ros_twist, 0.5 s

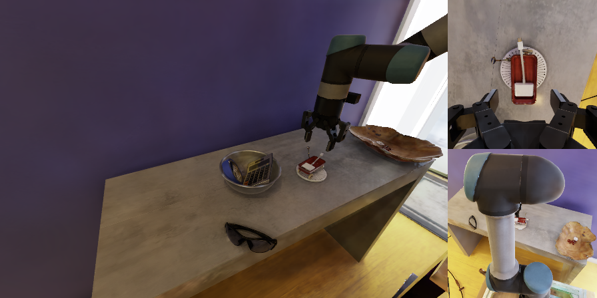R 446 239 132, -1 0 -100, -99 -11 1, 66. Camera 120 759 452, 75 -39 -54, -47 -88 -2

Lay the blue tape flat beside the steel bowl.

twist: {linear: {x: 0.029, y: 0.225, z: 0.092}, angular: {x: 0.00, y: -0.01, z: 0.88}}
gripper: {position: 0.050}
